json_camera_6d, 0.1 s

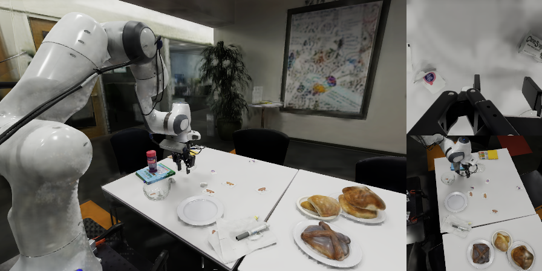R -100 179 1028, 2 95 30, -81 -16 56, 56. Camera 534, -3 -96 -29
{"arm": {"position": [-0.100, 0.179, 1.028], "rotation": [-0.584, 0.254, -0.771, -0.811, -0.162, 0.562], "gripper": 0.056}}

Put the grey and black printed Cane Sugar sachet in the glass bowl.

{"arm": {"position": [-0.113, 0.177, 1.029], "rotation": [-0.362, 0.279, -0.889, -0.931, -0.075, 0.356], "gripper": 0.056}}
